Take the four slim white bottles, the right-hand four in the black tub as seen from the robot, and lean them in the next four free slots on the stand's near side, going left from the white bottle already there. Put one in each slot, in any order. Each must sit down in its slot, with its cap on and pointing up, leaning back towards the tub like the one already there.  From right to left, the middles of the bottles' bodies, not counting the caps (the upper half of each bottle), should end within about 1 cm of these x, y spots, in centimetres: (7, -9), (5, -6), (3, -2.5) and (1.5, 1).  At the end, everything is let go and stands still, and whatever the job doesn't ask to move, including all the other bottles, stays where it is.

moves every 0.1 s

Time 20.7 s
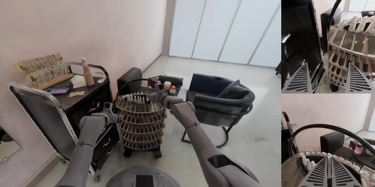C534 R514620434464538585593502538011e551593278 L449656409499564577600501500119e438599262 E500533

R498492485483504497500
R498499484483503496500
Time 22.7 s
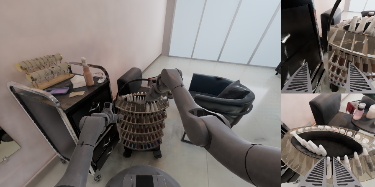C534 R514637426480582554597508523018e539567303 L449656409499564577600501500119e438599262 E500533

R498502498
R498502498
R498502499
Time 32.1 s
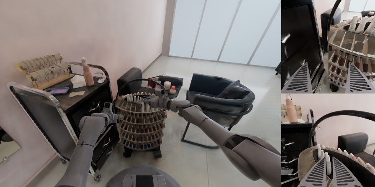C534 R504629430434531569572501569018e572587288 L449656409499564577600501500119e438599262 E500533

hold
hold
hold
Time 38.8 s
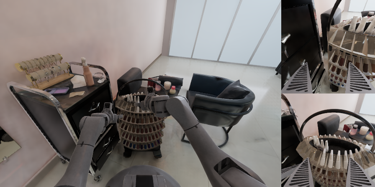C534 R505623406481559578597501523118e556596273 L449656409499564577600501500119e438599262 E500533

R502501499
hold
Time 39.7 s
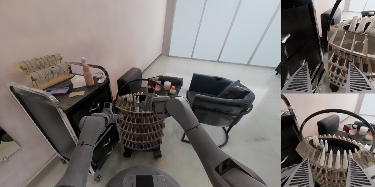C534 R506623406482559579597500523119e557596272 L449656409499564577600501500119e438599262 E500533

hold
hold
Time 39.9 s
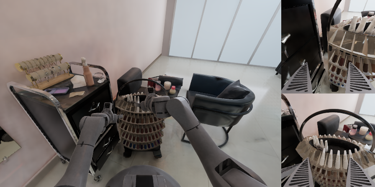C534 R506623406482559579597500523119e557596272 L449656409499564577600501500119e438599262 E500533

hold
hold
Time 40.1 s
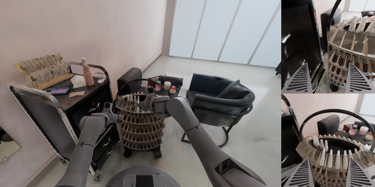C534 R506623406481559579597500523119e557596272 L449656409499564577600501500119e438599262 E500533

hold
hold
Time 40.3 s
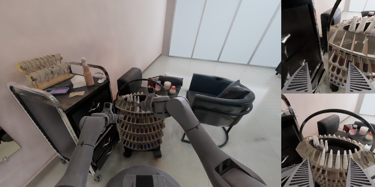C534 R506623406481559579597500523119e557596272 L449656409499564577600501500119e438599262 E500533

hold
hold
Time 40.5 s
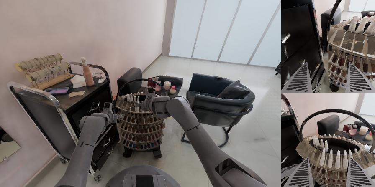C534 R506623406481559579597500523119e557596272 L449656409499564577600501500119e438599262 E500533

done
